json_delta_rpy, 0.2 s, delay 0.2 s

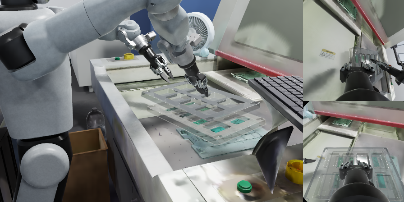R 619 15 145, 54 14 -83, 28 -96 2, 21. L 554 219 154, 46 -58 -67, 11 -71 69, 39. Camera 67 -944 555, 30 88 -37, 95 -33 -1

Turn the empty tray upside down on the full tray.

{"right": {"position": {"x": 0.7, "y": 1.2, "z": -14.8}, "rotation": {"roll": 0.1, "pitch": 0.0, "yaw": 0.0}, "grip": 0.00}, "left": {"position": {"x": -2.5, "y": 3.3, "z": -5.1}, "rotation": {"roll": -4.0, "pitch": 0.7, "yaw": -1.3}, "grip": 0.44}}
